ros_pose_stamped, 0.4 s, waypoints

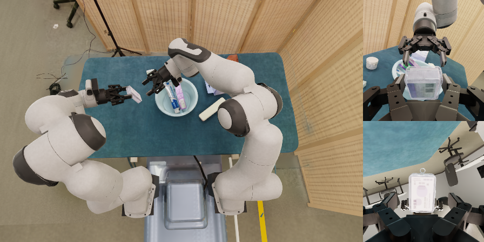R 490 185 234, -45 82 -35, -88 -33 35, 85. L 466 273 247, 26 -94 -23, -87 -33 36, 57. Camera 17 3 1126, 31 0 -95, -3 -100 -1
right_pose: {position: {x: 0.4902, y: 0.1852, z: 0.2338}, orientation: {x: -0.613, y: 0.546, z: 0.537, w: 0.194}}
right_gripper: {position: 0.0847}
left_pose: {position: {x: 0.4658, y: 0.2726, z: 0.2467}, orientation: {x: 0.703, y: -0.346, z: 0.414, w: 0.463}}
left_gripper: {position: 0.0568}

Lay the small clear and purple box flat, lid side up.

right_pose: {position: {x: 0.4899, y: 0.1857, z: 0.2329}, orientation: {x: -0.614, y: 0.545, z: 0.536, w: 0.195}}
right_gripper: {position: 0.0848}
left_pose: {position: {x: 0.4685, y: 0.2727, z: 0.2517}, orientation: {x: 0.695, y: -0.350, z: 0.425, w: 0.461}}
left_gripper: {position: 0.0169}
